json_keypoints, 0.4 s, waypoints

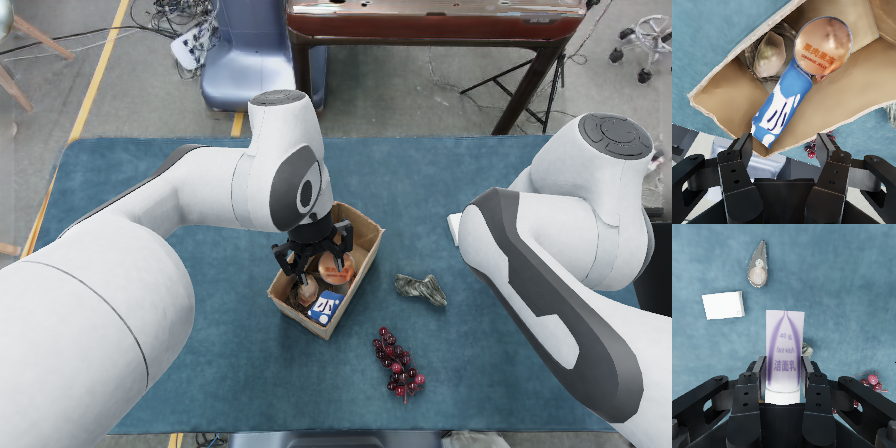R 482 -288 237, 0 -1 -100, -99 -11 1, 30. L 439 12 210, -39 -15 -91, 42 -91 -3, 57. Camera 245 -16 875, 39 0 -92, 3 -100 1
{"right": {"points": [482.3, -287.4, 356.8, 506.8, -285.5, 236.6, 456.7, -291.1, 236.9]}, "left": {"points": [485.6, 29.6, 318.7, 455.1, -23.1, 208.5, 422.5, 46.4, 211.0]}}

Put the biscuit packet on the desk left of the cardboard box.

{"right": {"points": [469.6, -280.8, 369.9, 479.3, -279.8, 249.8, 459.4, -281.8, 249.9]}, "left": {"points": [494.2, 26.4, 310.4, 462.5, -25.8, 200.2, 428.6, 43.0, 204.1]}}
